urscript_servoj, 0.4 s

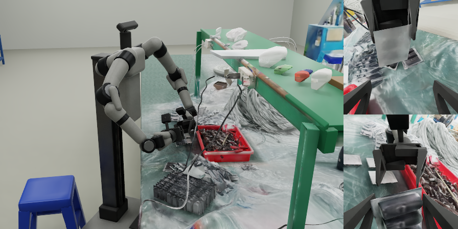R joints -23 65 -58 -84 33 -62 -53, 334 -147 140, -1 98 -18, 94 7 34, 58. L joints -26 39 -67 -89 5 -37 -22, 336 -69 105, 4 -98 -17, -92 3 -38, 76. Camera 900 -1702 840, -34 88 -34, 93 36 0
servoj([-0.4069, 1.1381, -1.0063, -1.4636, 0.5683, -1.0840, -0.9285]) # right
rq_move(91) # right
servoj([-0.4491, 0.6825, -1.1739, -1.5472, 0.0927, -0.6391, -0.3921]) # left
rq_move(40) # left

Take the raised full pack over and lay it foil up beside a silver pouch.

servoj([-0.2798, 1.0732, -0.9937, -1.4506, 0.7926, -1.2323, -0.9669]) # right
rq_move(104) # right
servoj([-0.3259, 0.5923, -1.1124, -1.4682, 0.1701, -0.7661, -0.3685]) # left
rq_move(37) # left
